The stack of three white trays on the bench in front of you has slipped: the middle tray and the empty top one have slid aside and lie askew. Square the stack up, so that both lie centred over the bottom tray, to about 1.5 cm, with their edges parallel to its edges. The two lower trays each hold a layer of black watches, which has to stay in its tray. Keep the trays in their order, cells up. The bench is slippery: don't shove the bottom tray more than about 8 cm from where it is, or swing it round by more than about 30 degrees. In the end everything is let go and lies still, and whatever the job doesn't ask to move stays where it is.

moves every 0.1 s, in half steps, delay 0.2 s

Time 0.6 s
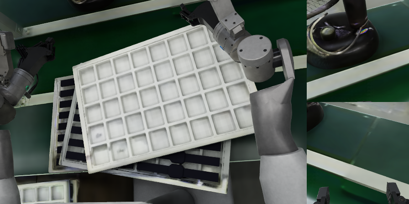C569 R487640349454532583586493550060e529632215 L380647342527535590595503470000e365636204

R470514455494464487500 L468508445493520505500
R472512456493466485500 L466508447493518505500
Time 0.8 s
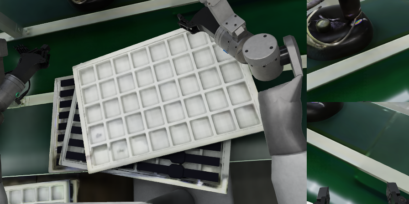C569 R484642344446536576579491561060e535630216 L377648336532538586593504463000e360633200

R472514456494466487500 L464508447491518506500
R472512456494464487500 L466510445491520506500
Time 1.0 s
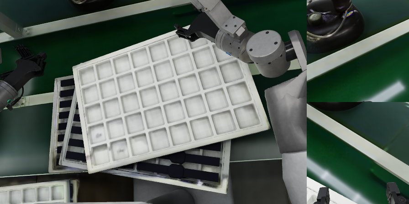C569 R480643339438541567570489571060e540627217 L374648331538541583590504457000e355630197

R472514456494464487500 L464508447493518505500
R472512458496466487500 L464510447491518506500
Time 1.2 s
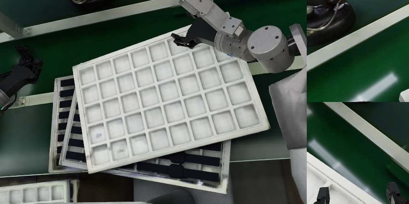C569 R477645334432545557559489580060e543624219 L371649325544544579586504450000e350627194

R472514456496466487500 L466510445491518506500
R472514456494464487500 L464510445491518506500
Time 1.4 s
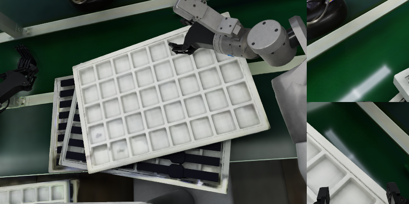C569 R474646329427550547548488587060e546622222 L368649320548547574583504444000e346623192

R472514458494464487500 L466512445491518506500
R473512460496466487500 L464510447491518506500
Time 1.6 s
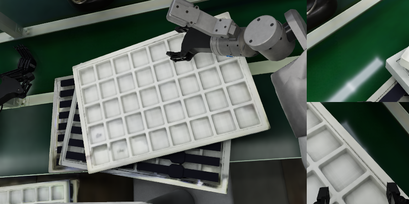C569 R471648324424554536536488593060e548619225 L365650315552549569578504438000e343620190

R470512457496466487500 L464510447491520506500
R470512457494464487500 L464508447493520505500
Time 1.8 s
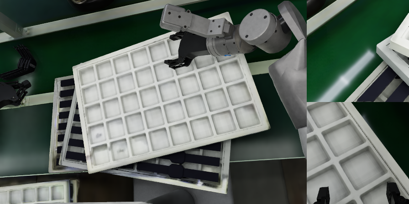C569 R468649320423559525523489597060e549617229 L362651309556552564574503432000e340616188

R482506477497480492500e514470534 L476506468494510503500
R485502482499484494500e516468532 L481506473494508503500e472458491
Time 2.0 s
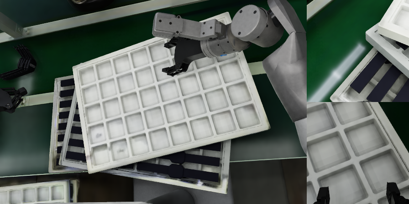C569 R465651314423563514510491599060e550616233 L359651304560555558568503427000e337613187

R487510472496478491500 L482504467494512503500e466448492
R481508473497476492500 L475510464493512505500
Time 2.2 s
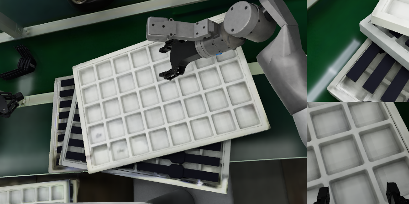C569 R463651312424564508503492600060e550613236 L357651301562556555565502424000e335610186

R488504488499488496500e506476525 L486508478496506503500
R490502490499490496500e512472524 L489504486498504502500
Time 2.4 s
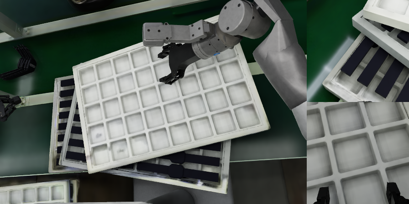C569 R462652309426567501495494600060e551611239 L355652297563558551562502421000e332606186

R496506487499488494500 L489504484498506500500e477460498
R492502487499488496500 L487504482496506503500e473452499
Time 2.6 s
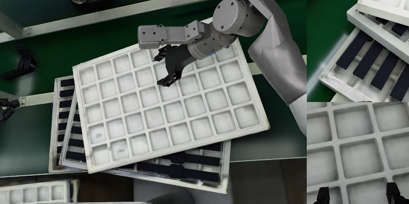C569 R461653308426568497491494599060e551610242 L354652296564559549560501420000e331604185

R492502489499490496500 L486510480495506505500
R490502490497492496500e506474521 L491506483
